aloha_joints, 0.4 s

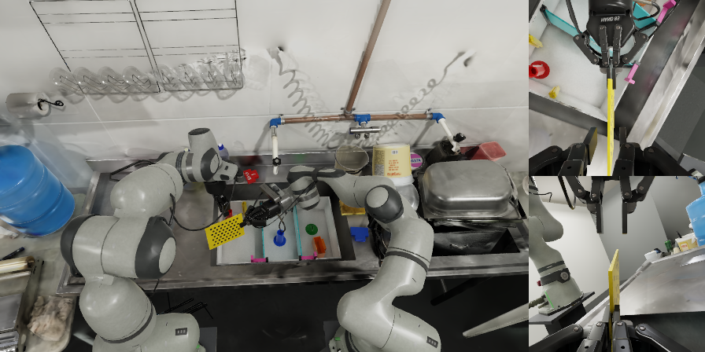R joints -28 75 48 -98 35 110 -117, 445 78 79, -49 87 4, 81 47 -36, 5. L joints 5 9 -20 -123 -10 115 50, 452 140 182, -33 -15 -93, -81 -47 36, 30. Camera -122 16 1250, 56 -3 -83, -5 -100 0
[0.091, 0.160, -0.347, -2.141, -0.178, 2.001, 0.880, 0.34, -0.489, 1.314, 0.837, -1.709, 0.606, 1.915, -2.046, 0.06]

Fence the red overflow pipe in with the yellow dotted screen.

[0.096, 0.156, -0.347, -2.182, -0.181, 2.036, 0.891, 0.34, -0.491, 1.316, 0.839, -1.709, 0.603, 1.915, -2.043, 0.00]
